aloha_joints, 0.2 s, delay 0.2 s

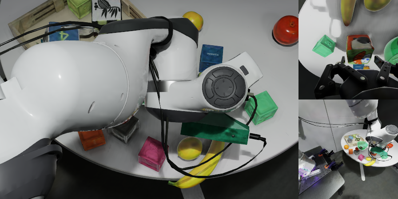R joints -37 49 12 -95 35 160 -78, 682 -311 91, 45 14 -88, -30 96 0, 84. Camera 172 -415 1003, 40 22 -89, 48 -88 0
[-0.646, 0.850, 0.210, -1.657, 0.610, 2.784, -1.360, 1.00]

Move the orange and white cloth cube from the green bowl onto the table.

[-0.665, 0.678, 0.195, -1.767, 0.600, 2.713, -1.330, 1.00]
